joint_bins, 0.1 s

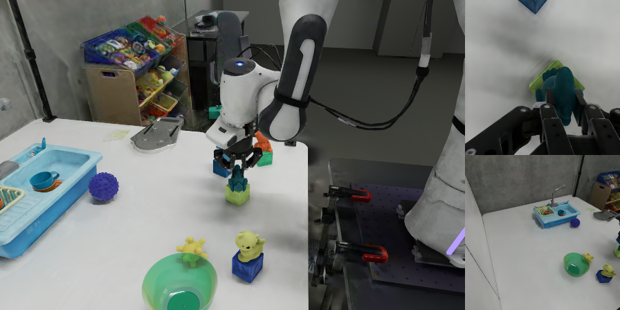R joints -8 30 -14 -136 -31 171 -91, 470 -191 104, 4 -22 -98, -97 -23 1, 24. Camera 354 549 646, 15 -83 -54, -98 -17 0

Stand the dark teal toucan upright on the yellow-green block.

128 128 128 128 128 128 128 16
